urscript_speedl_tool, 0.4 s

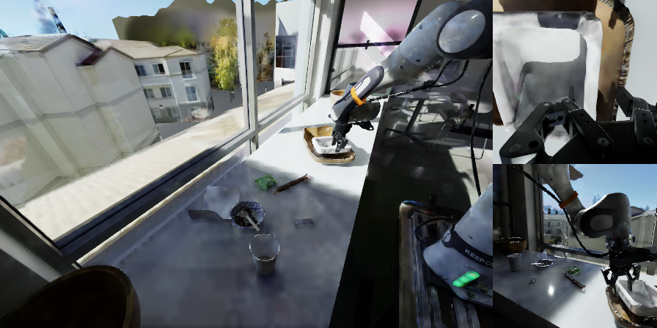R 462 508 874, 0 99 17, -3 17 -99, 57. Camera 615, -3 56 83, 100 6 0

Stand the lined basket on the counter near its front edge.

speedl(in_tool([-0.001, 0.001, 0.032, 0.00, 0.00, 0.00]), a=5)
rq_move(89)
